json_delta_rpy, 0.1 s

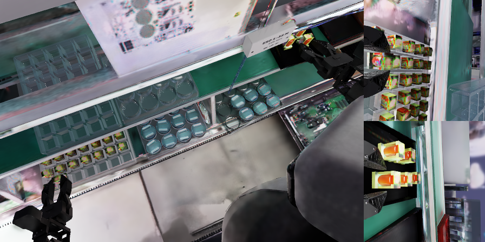R 451 -442 211, 94 -8 -34, -8 -100 1, 40. L 354 571 80, 86 5 -50, 6 -100 1, 31. Camera 163 171 852, 28 -11 -95, -38 -93 0

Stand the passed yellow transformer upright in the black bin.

{"right": {"position": {"x": -2.3, "y": 0.2, "z": 0.6}, "grip": 0.44}, "left": {"position": {"x": -0.5, "y": -0.4, "z": 4.0}, "grip": 0.20}}
